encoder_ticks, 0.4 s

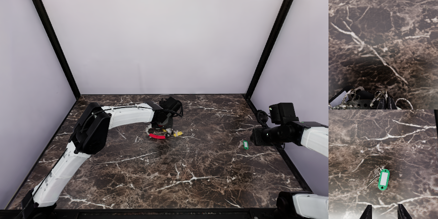R joints 3 62 37 -31 1 0, 282 -399 99, 56 -1 -83, 0 -100 0, 32. L joints -50 143 119 -38 -29 -41, 443 8 33, 63 -1 -78, -2 -100 0, 2. Camera -171 2 656, 76 0 -65, -1 -100 0
2083,2754,2472,1698,2056,2047,32,1482,3670,3406,1613,1724,1584,2

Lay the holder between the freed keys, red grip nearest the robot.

2084,2756,2471,1697,2057,2049,32,1494,3667,3396,1619,1715,1576,0
